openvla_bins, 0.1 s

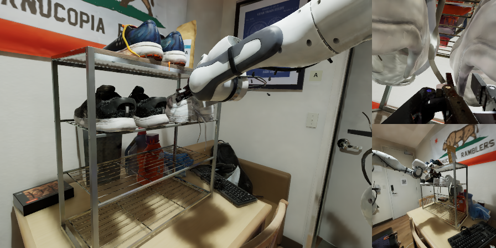R -20 -107 795, -48 34 81, -76 28 -58, 28. Camera 541, 6 -98 -16

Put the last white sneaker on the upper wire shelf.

128 128 128 128 128 128 82
